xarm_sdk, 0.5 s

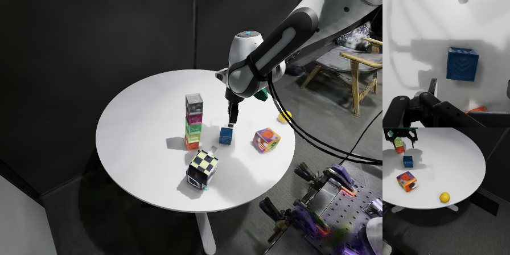R 590 -21 135, 0 -1 -100, -70 71 -1, 88. Camera 228 486 687, 55 -45 -71, -62 -78 1
arm.set_servo_cartesian([590.1, -21.1, 135.3, -179.4, -0.5, -135.2])
arm.set_gripper_position(850)

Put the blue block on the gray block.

arm.set_servo_cartesian([593.0, -22.1, 97.0, -180.1, 0.0, -139.8])
arm.set_gripper_position(848)
